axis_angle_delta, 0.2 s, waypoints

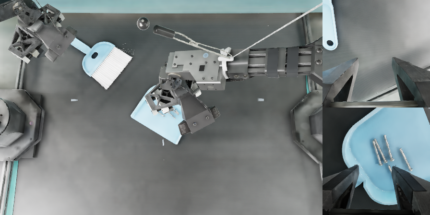R 51 -27 74, -6 -3 -100, -47 88 0, 36. L 200 320 96, 1 1 -100, -85 53 0, 37. Camera -166 -7 806, 27 2 -96, 1 -100 -2

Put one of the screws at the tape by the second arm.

right position: -0.5 0.3 -0.2; rotation: 0.09 -0.22 0.97 7.0; gripper: 3.7
left position: 0.0 0.0 0.0; rotation: 0.43 0.81 -0.39 0.1; gripper: 3.8
